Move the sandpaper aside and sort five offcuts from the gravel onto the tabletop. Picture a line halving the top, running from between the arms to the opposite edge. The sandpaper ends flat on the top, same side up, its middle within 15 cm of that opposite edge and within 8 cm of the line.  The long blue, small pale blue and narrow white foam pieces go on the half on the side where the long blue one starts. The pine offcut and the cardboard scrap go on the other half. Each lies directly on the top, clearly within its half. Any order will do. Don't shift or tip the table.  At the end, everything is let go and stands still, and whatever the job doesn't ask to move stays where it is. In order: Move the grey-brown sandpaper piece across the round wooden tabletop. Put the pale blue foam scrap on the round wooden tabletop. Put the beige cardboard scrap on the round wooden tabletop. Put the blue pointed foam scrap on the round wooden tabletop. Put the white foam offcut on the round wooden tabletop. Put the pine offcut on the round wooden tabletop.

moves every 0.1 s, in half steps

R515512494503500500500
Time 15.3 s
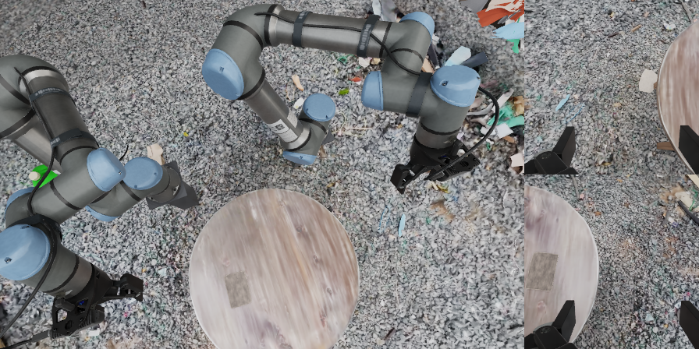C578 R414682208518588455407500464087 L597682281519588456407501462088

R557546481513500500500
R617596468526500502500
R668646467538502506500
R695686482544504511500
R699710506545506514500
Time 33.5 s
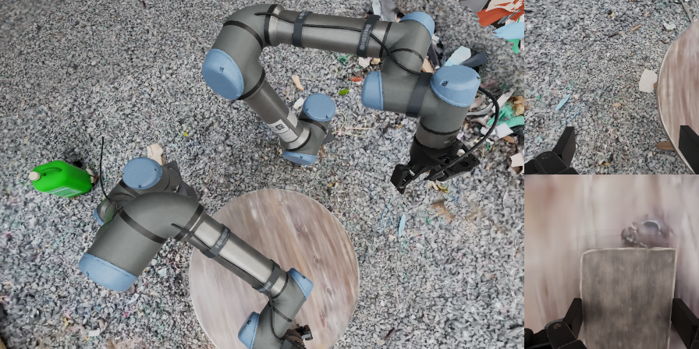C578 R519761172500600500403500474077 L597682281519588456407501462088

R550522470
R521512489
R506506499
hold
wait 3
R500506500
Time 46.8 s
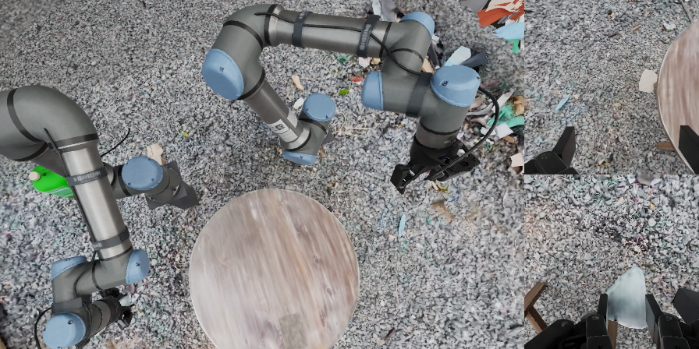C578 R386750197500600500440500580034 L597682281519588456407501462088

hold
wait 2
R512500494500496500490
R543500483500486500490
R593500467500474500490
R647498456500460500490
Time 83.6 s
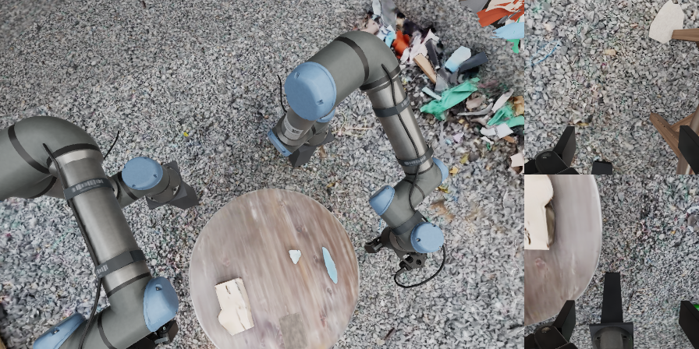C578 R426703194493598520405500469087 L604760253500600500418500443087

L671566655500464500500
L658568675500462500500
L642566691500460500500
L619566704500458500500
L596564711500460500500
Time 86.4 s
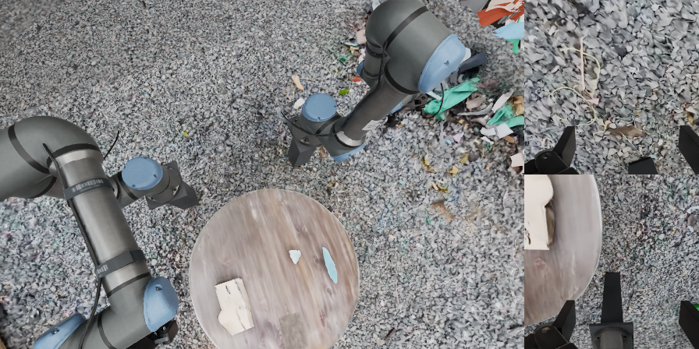C578 R426703194493598520405500469087 L636804391500600500502500400087

L478594681500470500500
L449610695500464500500
L419624702500462500500
L388636696500460500500
L356648679500460500500
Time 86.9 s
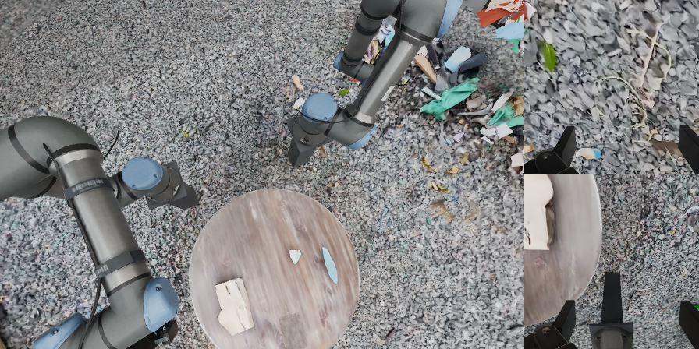C578 R426703194493598520405500469087 L621830435500600500530500405087

L331656653500460500500
L311662623500460500500
L303660587499460502500
L302654548497460500500
L312646516498462499500
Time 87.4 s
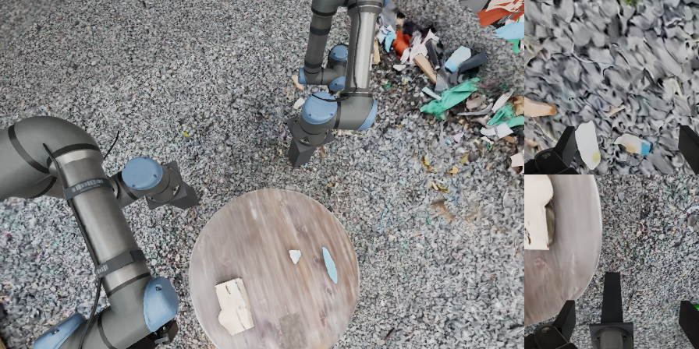C578 R426703194493598520405500469087 L583862457500600500555500417087

L333634488500466500500
L357618469500470500500
L385598460500474500500
L410580457500478500500
L438560463500484500500
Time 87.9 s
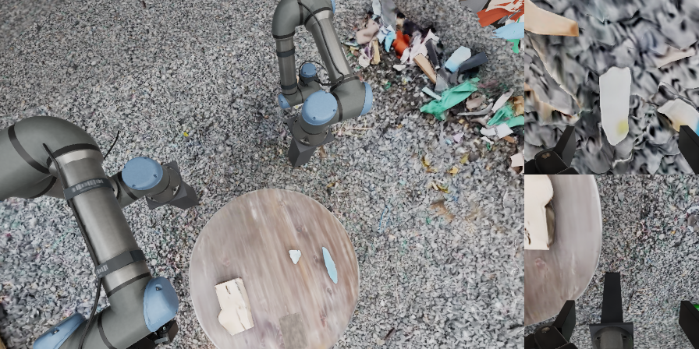C578 R426703194493598520405500469087 L552887451500600500573500432087

L464536475500492500500
L484516488
L497504498
hold
hold
hold
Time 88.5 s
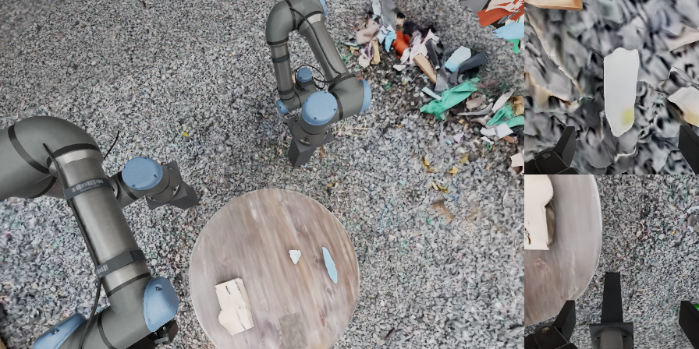C578 R426703194493598520405500469087 L547892448500600500576500435087

L502510507500500500489
L506518515500500500489
L508518513500500500490
L506518509500500500488
L505522506500500500488
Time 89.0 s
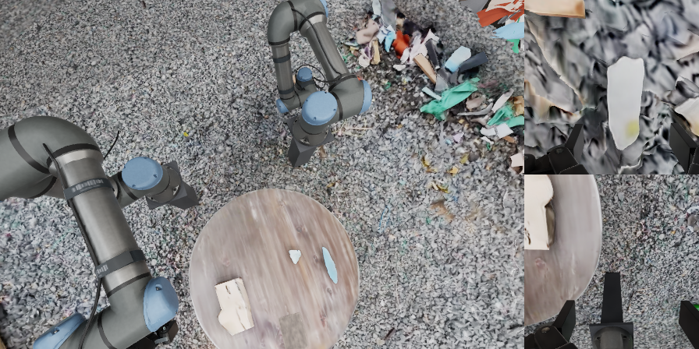C578 R426703194493598520405500469087 L548895450500600501576500435070

L504528505498500499481
L503528502498500499492
L501522498500500500485
L501518498500500500492
L501512498500500500492
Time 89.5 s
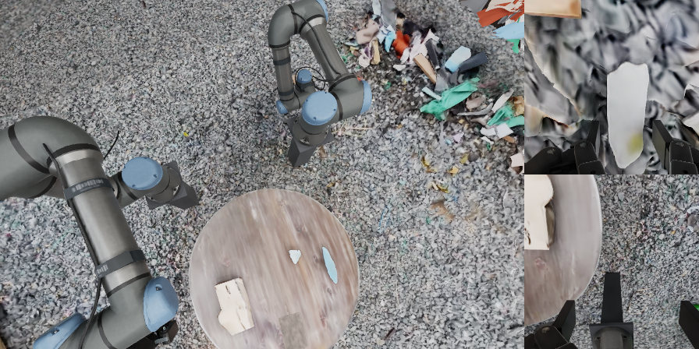C578 R426703194493598520405500469087 L549900451500600500576500435048

L500510500
L501506498499500502460
L500504500500500500460
L500502497500500500460
L498500499500500500469
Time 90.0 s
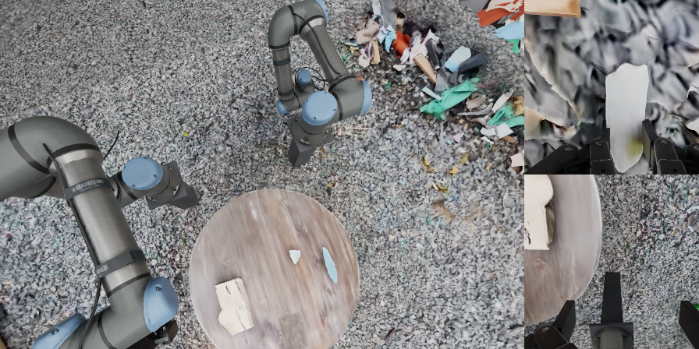C578 R426703194493598520405500469087 L549901451500600500576500435029

L500500500500500500471
L501500498499500502471
L500500500500500500471
hold
hold
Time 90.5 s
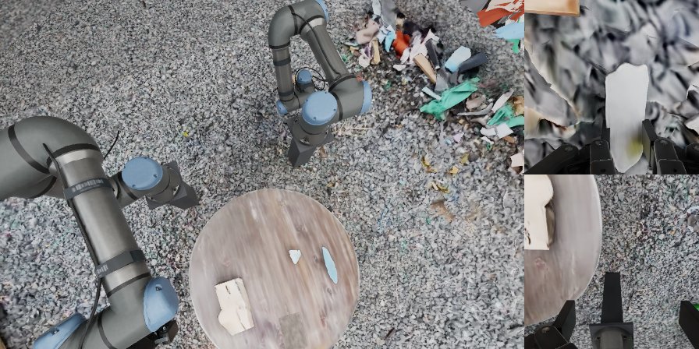C578 R426703194493598520405500469087 L549901451500600500576500435029

hold
hold
L500484500
L500468500
L500430500
L499408502
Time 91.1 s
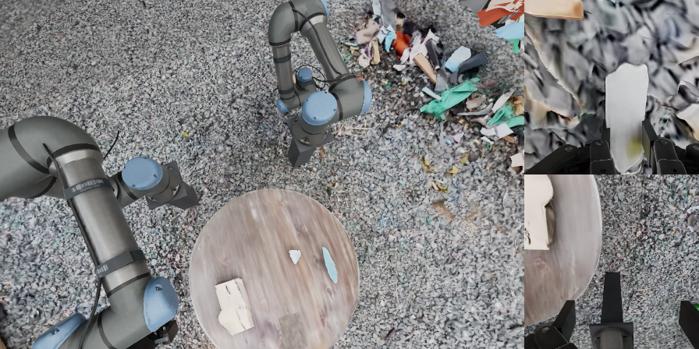C578 R426703194493598520405500469087 L549894451500600500576500435029

L499428502
L500470500
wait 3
L506498502
L516488512500504500490
L532474527500508500490
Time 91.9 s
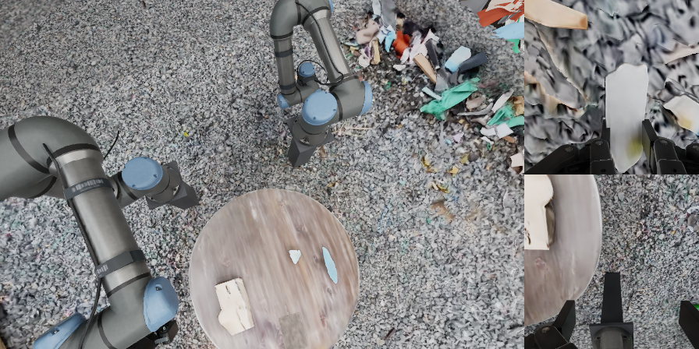C578 R426703194493598520405500469087 L550887451500600500575500434029

L551454542500514500490
L575438550500518500490
L602418555500522500490
L626402553500524500490
L651384542500528500490
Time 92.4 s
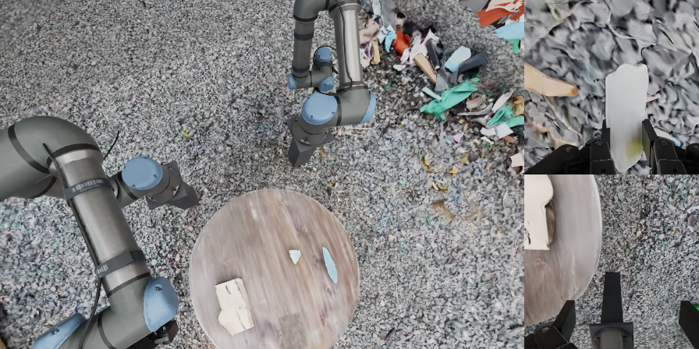C578 R426703194493598520405500469087 L571870463500600500563500423029

L673370524500530500490
L695354498500534500490
L709340466500534500490
L717330429502536501490
L715322389502538501490
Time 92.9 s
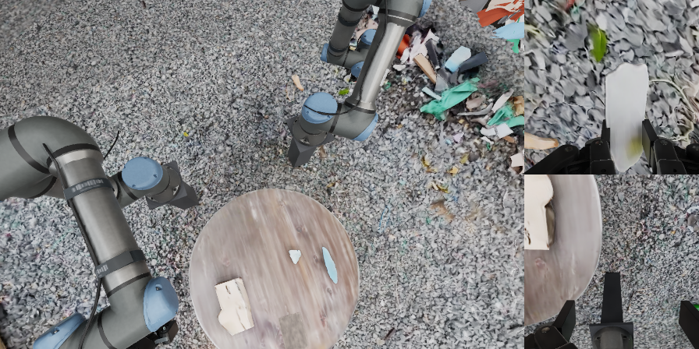C578 R426703194493598520405500469087 L616836457500600500541500409029

L702316350500540500490
L622380392500526500490
L606378370501524498490
L596370334500526500490
L585382351501524498490
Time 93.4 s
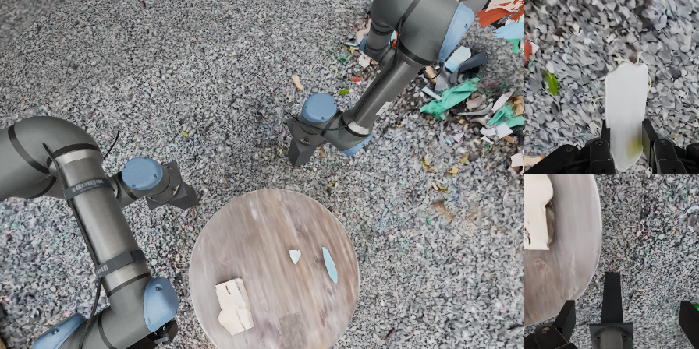C578 R426703194493598520405500469087 L644807428500600500520500402029

L560388342500524500490
L539382316500528500490
L536392334500524500490
L509400339500522500490
L486400326500524500490
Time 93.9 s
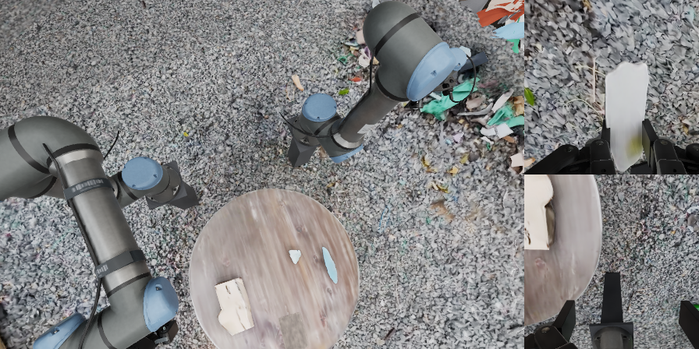C578 R426703194493598520405500469087 L654784395500600500503500400029

L466366268500534500490
L440384291500530500490
L424400319500526500490
L417418349501524498490
L416434379500522500490
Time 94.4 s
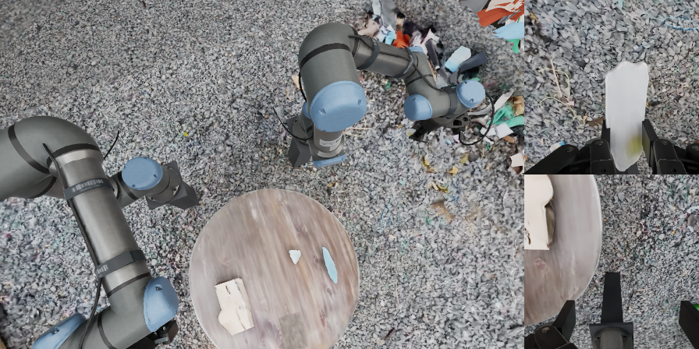C578 R426703194493598520405500469087 L640757346500600500477500403029

L426450409500518500490
L441464435500512500490
L463480462500506500490
L482492484
L495498496
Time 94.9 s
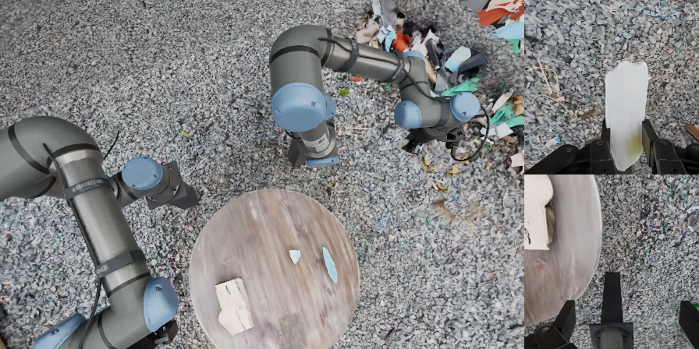C578 R426703194493598520405500469087 L630751335500600500470500404029

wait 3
L498500493
L493500477500506500490
L486502452500512500490
L477504425500520500490
L467506402500524500490
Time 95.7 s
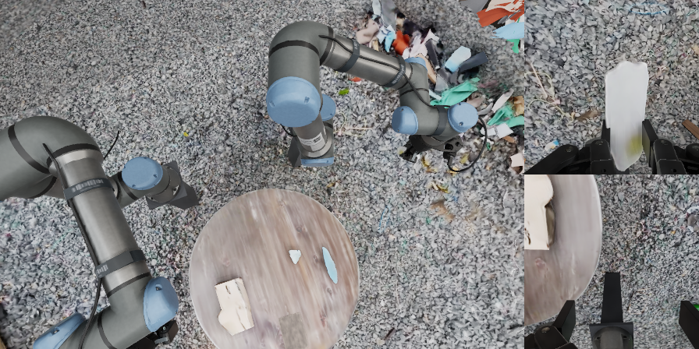C578 R426703194493598520405500469087 L627751326500600500463500407029

L451508382500530500490
L435510370500534500490
L416510363500538500490
L395512360500540500490
L377512361500542500490
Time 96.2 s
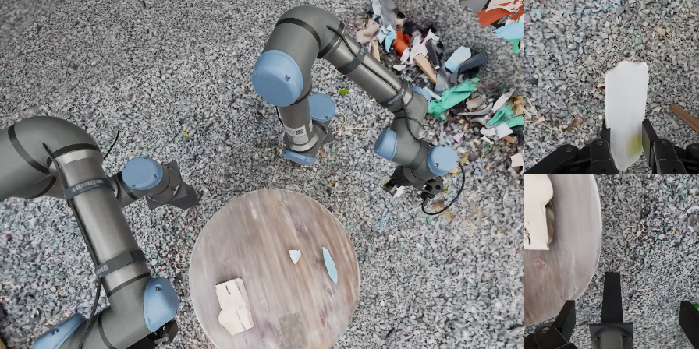C578 R426703194493598520405500469087 L609753296500600500438500421029

L361512369500542500490
L348512382498542499490
L337514396498542499490
L331514412500542500490
L329514430502540501490
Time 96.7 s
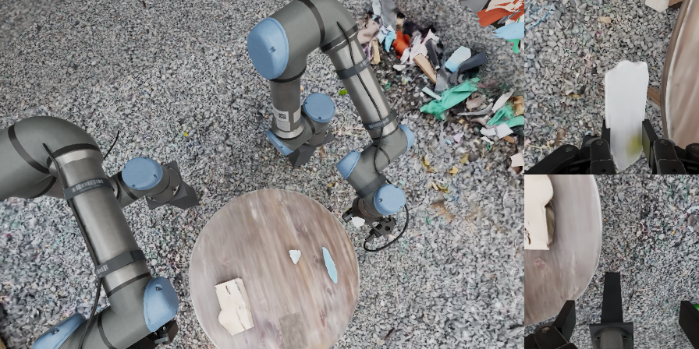C578 R426703194493598520405500469087 L577756273500600500418500443029

L338510449500536500490
L350512466500532500490
L367510479500528500490
L390510489500524500490
L416504494498518499490
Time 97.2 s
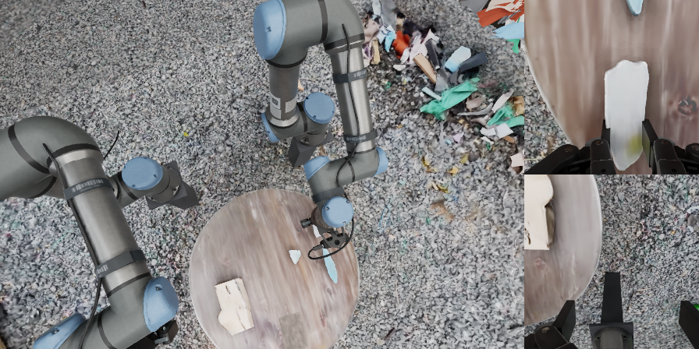C578 R426703194493598520405500469087 L543759265500600500406500466029

L450504497500510500490
L477502500
hold
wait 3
L500506500
L500514500
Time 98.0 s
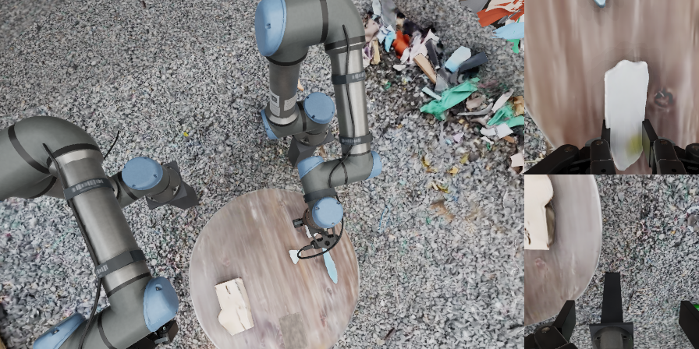C578 R426703194493598520405500469087 L538759265500600500405500469029

L500518500
L500516500
L500508500500500500530
L500504500500500500530
L500500503500500500530
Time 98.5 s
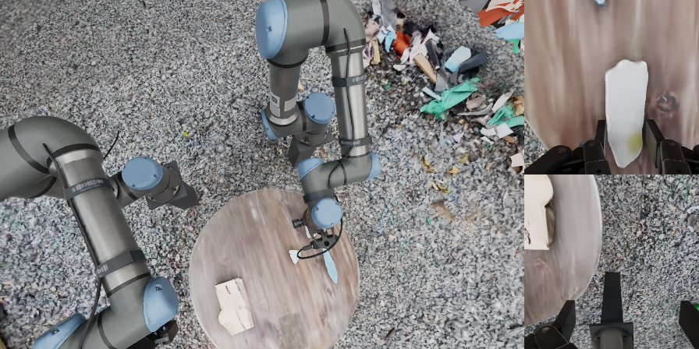C578 R426703194493598520405500469087 L539761265500600500405500469043

L500498503500500500522
L500480503500500500509
L500460500
L501422498500500500529
L501400498500500500529
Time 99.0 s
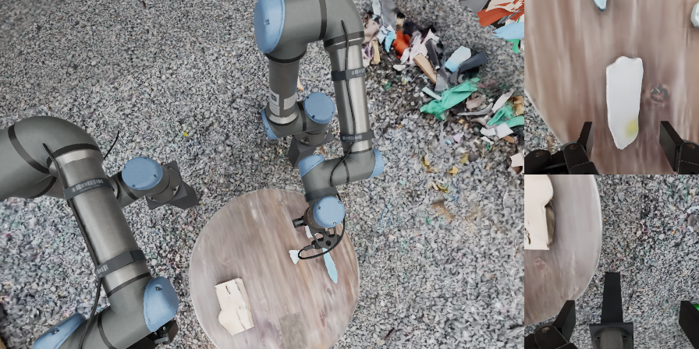C578 R426703194493598520405500469087 L538752265500600500405500469067

L500424500500500500527
L500466500500500500515
hold
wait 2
L506502499
L522506497500494500500
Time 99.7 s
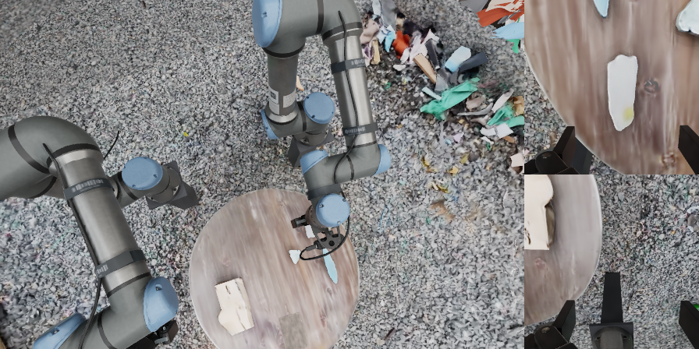C578 R426703194493598520405500469087 L539746265500600500405500469087

L549514495500486500500
L576522495500478500500
L601528496500472500500
L622532502500466500500
L643538511500460500500
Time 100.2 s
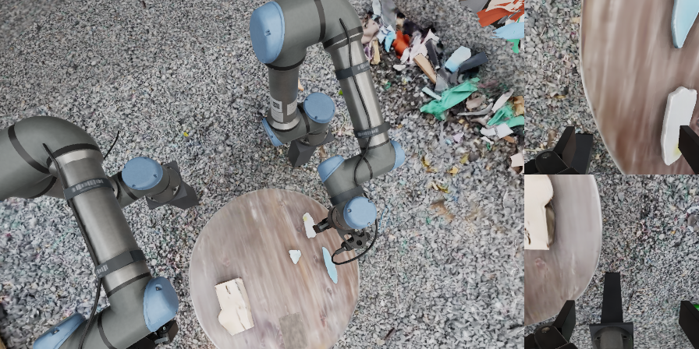C578 R426703194493598520405500469087 L556750264500600500411500454087

L659542525500456500500
L670546541500452500500
L677550562500448500500
L681552582500444500500
L678554603500442500500
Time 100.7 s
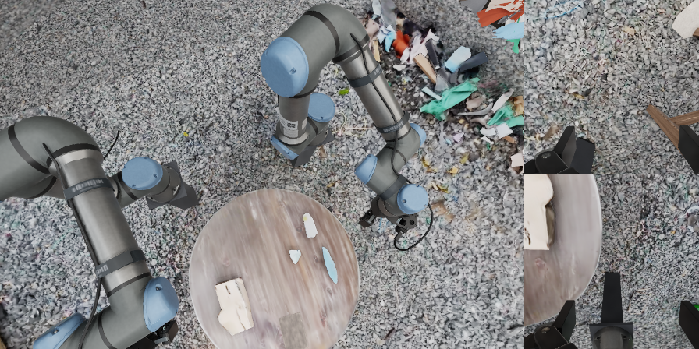C578 R426703194493598520405500469087 L594760274500600500435500424087

L672554624500440500500
L659554641500440500500
L644554657500440500500
L627552670500440500500
L606552678500442500500
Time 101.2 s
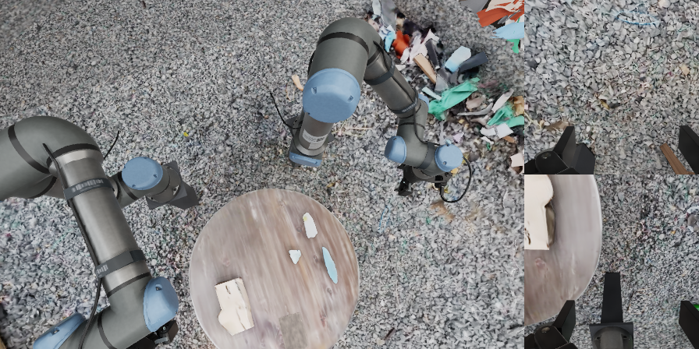C578 R426703194493598520405500469087 L632773310500600500482500402087

L585548683500442500500
L563546678500446500500
L545542672500448500500
L528540662500452500500
L513534648500456500500
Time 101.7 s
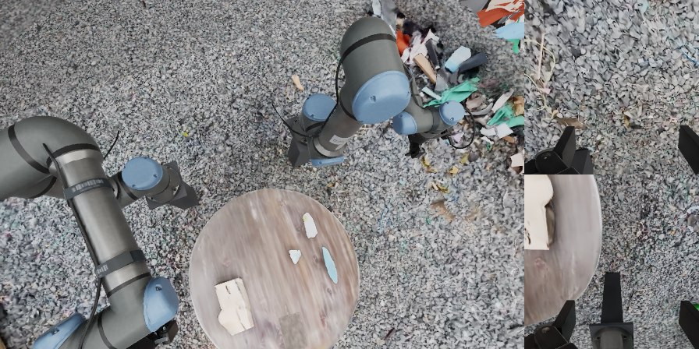C578 R426703194493598520405500469087 L644783349500600500523500403087

L502530632500462500500
L495526612499468502500
L492522590499474502500
L492516564500480500500
L494510538500488500500
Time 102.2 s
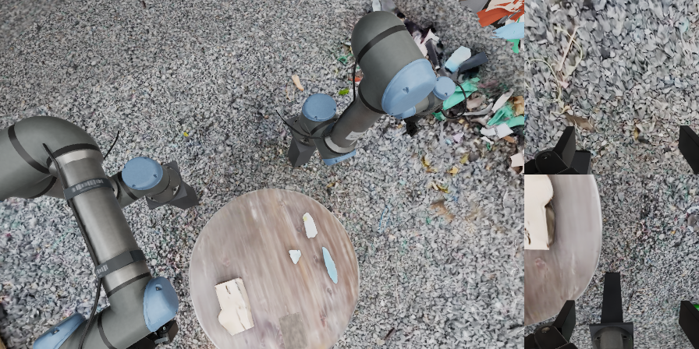C578 R426703194493598520405500469087 L643788370500600500544500410087

L497504518
L499502504
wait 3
L503502510500498500500
L512510534500492500500
L523524575500484500500
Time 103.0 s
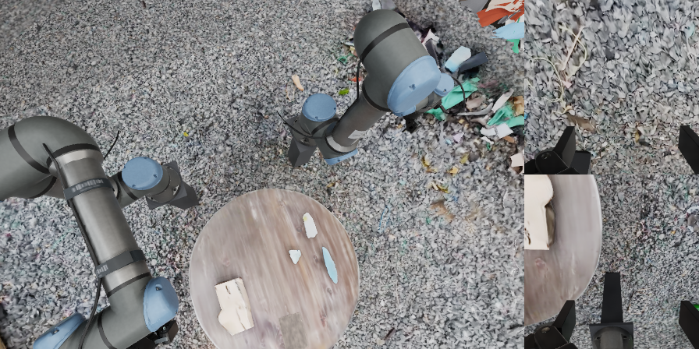C578 R426703194493598520405500469087 L643789373500600500546500411087

L530540619500474500500
L527558659500466500500
L516576693500460500500
L496596723500454500500
L466616746500448500500
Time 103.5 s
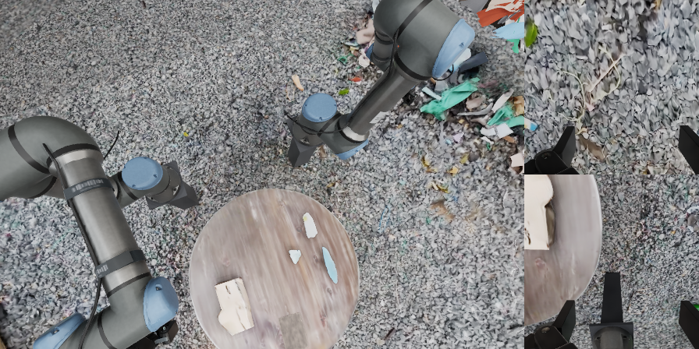C578 R426703194493598520405500469087 L648802410500600500568500427087

L429634755500444500500
L389652755500442500500
L416602660500464500500
L392610649500462500500
L359628649500458500500
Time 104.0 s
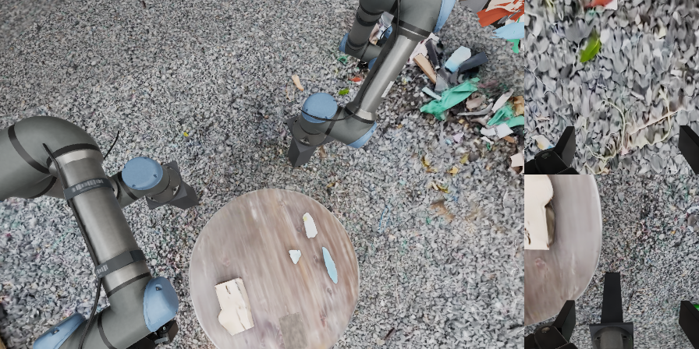C578 R426703194493598520405500469087 L632828455500600500589500454087

L370618635500462500500
L357620605500464500500
L334632590500460500500
L348620581499462502500
L352614553499466502500
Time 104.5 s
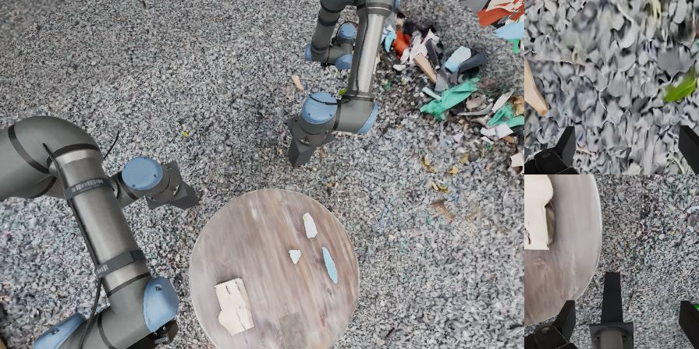C578 R426703194493598520405500469087 L593860484500600500599500489087

L345618535500466500500
L293656531500454500500
L324636504500460500500
L359610491500468500500
L397582484500476500500
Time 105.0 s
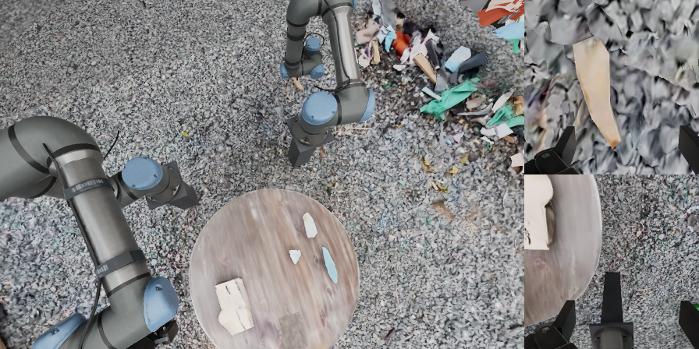C578 R426703194493598520405500469087 L557888487500600500599500517087

L437550487500486500500
L472522494500494500500
L492506497
hold
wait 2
L498508509500498500493
